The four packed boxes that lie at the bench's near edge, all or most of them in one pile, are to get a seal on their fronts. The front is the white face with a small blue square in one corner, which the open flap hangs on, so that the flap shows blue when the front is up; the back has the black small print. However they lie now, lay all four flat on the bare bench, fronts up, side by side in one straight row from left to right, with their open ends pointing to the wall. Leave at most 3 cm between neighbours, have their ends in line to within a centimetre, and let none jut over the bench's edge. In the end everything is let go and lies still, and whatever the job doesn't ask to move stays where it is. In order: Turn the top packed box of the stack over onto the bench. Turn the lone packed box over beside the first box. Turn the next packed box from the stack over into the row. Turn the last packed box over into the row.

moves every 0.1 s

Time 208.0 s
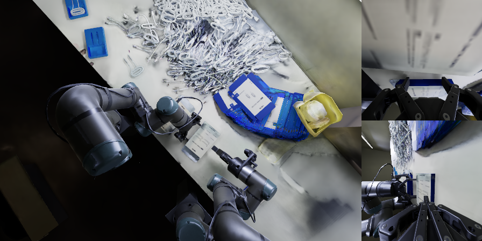C588 R538809232437556554543583464000 L517821250538587468565500576088

R499498500502500503500
hold
hold
hold
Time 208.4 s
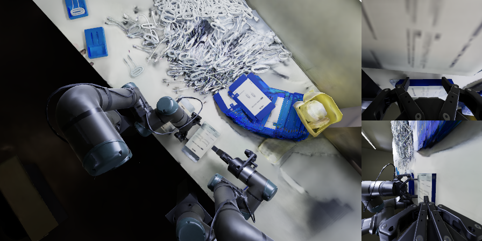C588 R538808232436554554542584465000 L517821250538587468565500576088

hold
R500505500496500495500
R501510499492500491500
R501514498488500485500
R502516498486500484500
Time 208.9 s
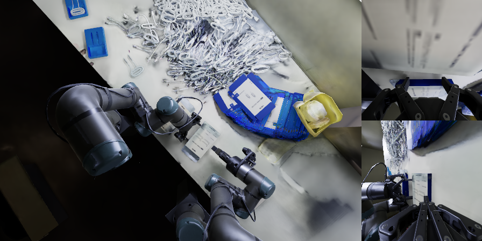C588 R538812232444567548551574457000 L517821250538587468565500576088

R501516498486500483500
R502515498487500485500
R501511498491500489500
R501507499493500492500
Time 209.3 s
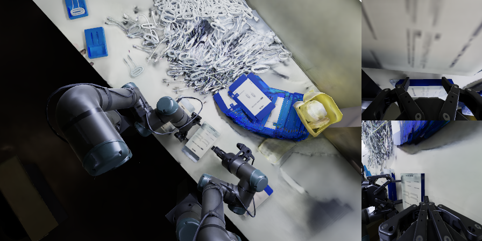C588 R539817231456582537563557447000 L517821250538587468565500576088

R498504501497500496500
R495502504
R495501504
R495500503
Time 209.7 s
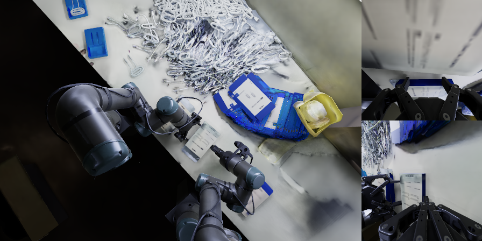C588 R538818232459584535564554446000 L517821250538587468565500576088

R498500501
hold
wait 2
R499499500501500501500
R499497500502500503500
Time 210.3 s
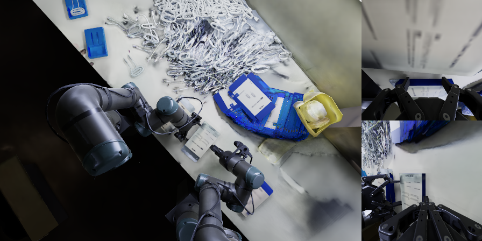C588 R537818232458584536564555446000 L517821250538587468565500576088

R499495500504500505500
R499494501505500506500
R499493501506500507500
R499492501507500508500
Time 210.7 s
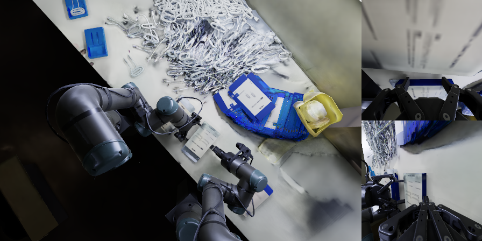C588 R537816232452578541559563449000 L517821250538587468565500576088

R498490501508500510500
R498490502509500510500
R498489502509500510500
R498490503509499510500
